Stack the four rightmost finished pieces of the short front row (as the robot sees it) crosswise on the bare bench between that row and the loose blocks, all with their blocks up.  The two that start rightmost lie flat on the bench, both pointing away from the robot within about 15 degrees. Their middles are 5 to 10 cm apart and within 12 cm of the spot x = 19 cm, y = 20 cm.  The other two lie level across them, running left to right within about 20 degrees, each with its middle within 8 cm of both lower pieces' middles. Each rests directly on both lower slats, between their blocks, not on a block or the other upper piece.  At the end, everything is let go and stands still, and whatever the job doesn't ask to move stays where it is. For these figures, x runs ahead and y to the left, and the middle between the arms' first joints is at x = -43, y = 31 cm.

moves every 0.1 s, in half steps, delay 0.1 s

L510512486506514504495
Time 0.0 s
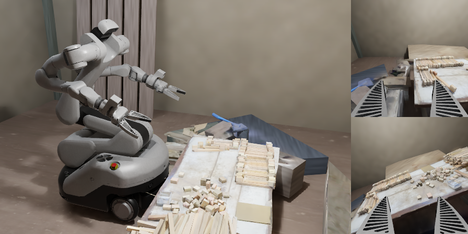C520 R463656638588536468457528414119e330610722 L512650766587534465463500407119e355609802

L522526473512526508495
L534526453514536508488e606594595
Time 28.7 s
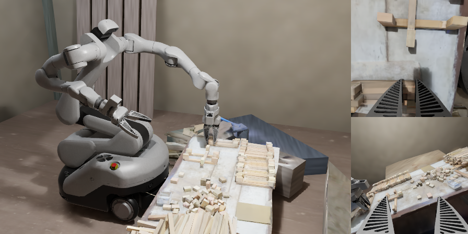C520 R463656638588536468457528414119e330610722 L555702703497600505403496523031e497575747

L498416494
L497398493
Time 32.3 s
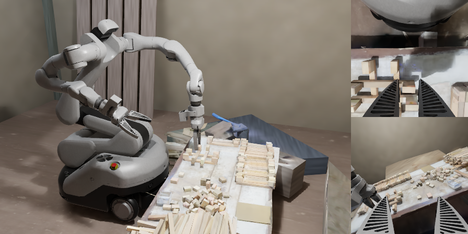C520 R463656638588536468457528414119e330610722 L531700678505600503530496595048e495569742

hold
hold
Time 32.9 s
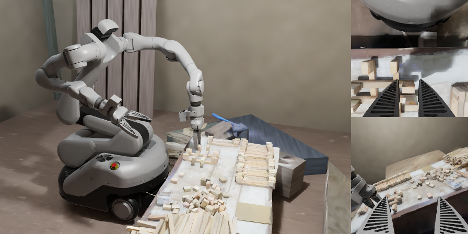C520 R463656638588536468457528414119e330610722 L531700678505600503530496595048e495568742

L500452500
L500420504
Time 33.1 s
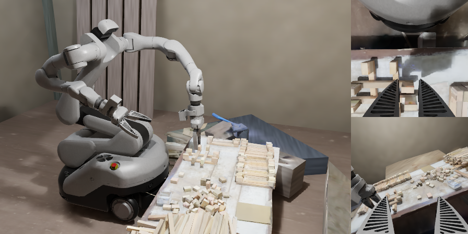C520 R463656638588536468457528414119e330610722 L530698679505600504530495595048e496567743

L499402515
L497398537
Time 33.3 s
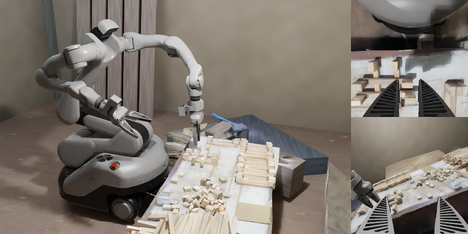C520 R463656638588536468457528414119e330610722 L530690680505600504530495595048e497561746

L494402558
L495428562e512434583
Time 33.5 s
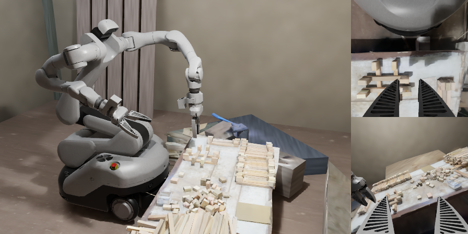C520 R463656638588536468457528414119e330610722 L528679686505600503531495595048e499552755

L498452556
L501476530
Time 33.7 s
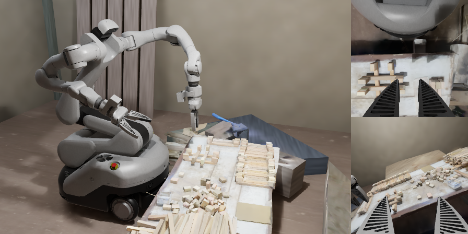C520 R463656638588536468457528414119e330610722 L527674691505600503530496595048e500547761

L504488511
L503496503
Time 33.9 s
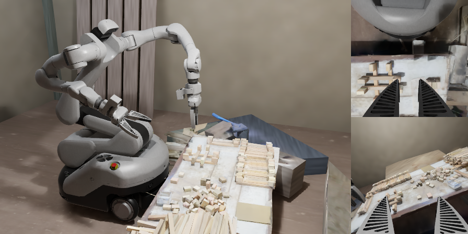C520 R463656638588536468457528414119e330610722 L527673692505600503530496595048e500546764

L503498503
L503500503
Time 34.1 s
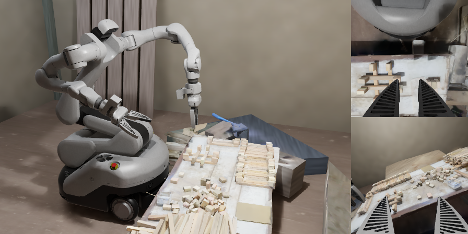C520 R463656638588536468457528414119e330610722 L527673693505600503530496595048e500546764

L503500503
hold
hold
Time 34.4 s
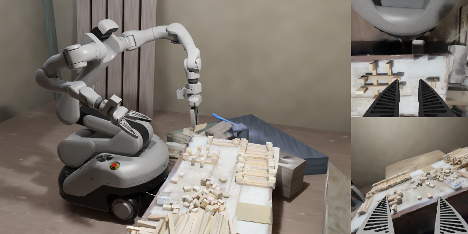C520 R463656638588536468457528414119e330610722 L528672693505600503530496595048e500546764

hold
hold
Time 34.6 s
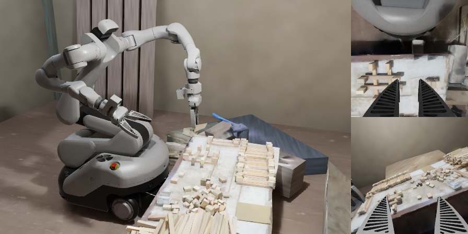C520 R463656638588536468457528414119e330610722 L528672693505600503530496595048e500545764

hold
hold
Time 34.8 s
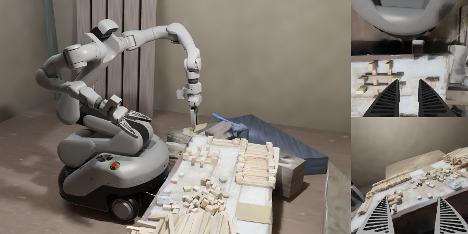C520 R463656638588536468457528414119e330610722 L528672693505600503530496595048e500545764

hold
hold
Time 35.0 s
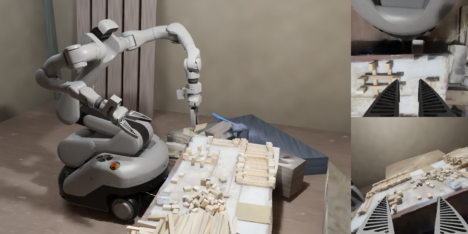C520 R463656638588536468457528414119e330610722 L528672693505600503530496595048e500545764

hold
hold
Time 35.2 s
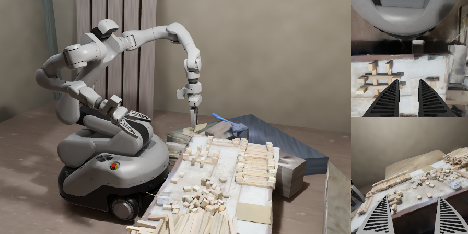C520 R463656638588536468457528414119e330610722 L528672693505600503530496595048e500545764

hold
hold
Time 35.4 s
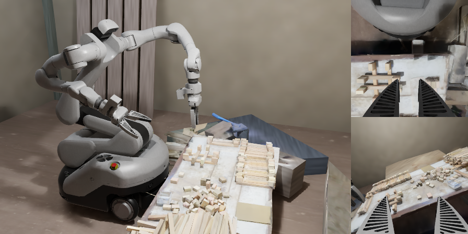C520 R463656638588536468457528414119e330610722 L528672693505600503530496595048e500545764

done
